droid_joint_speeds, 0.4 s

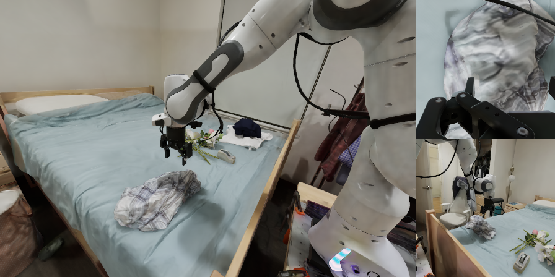R joints 4 25 3 -116 -2 140 -85, 597 75 160, 0 -1 -100, -100 -9 0, 88. Camera 192 477 537, 48 -77 -42, -82 -57 10

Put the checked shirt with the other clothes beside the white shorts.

[0.01, 0.28, -0.01, 0.03, -0.03, 0.25, 0.02, 0.00]
